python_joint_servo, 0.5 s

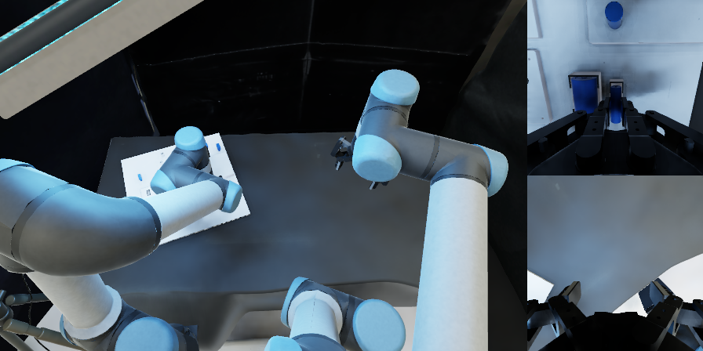R joints -205 -116 116 -90 -89 17, 335 -253 313, 1 1 -100, -66 -75 -1, 85. L joints -207 -77 125 -135 -92 -43, 456 158 49, -5 -1 -100, 28 -96 0, 13. Camera -81 5 982, 54 -4 -84, -7 -100 0
right.servo_j([-3.578, -2.027, 2.019, -1.571, -1.559, 0.292])
right.gripper.move(0.085)
left.servo_j([-3.612, -1.349, 2.179, -2.361, -1.607, -0.753])
left.gripper.move(0.013)

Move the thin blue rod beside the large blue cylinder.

left.servo_j([-3.610, -1.337, 2.180, -2.372, -1.607, -0.752])
left.gripper.move(0.000)
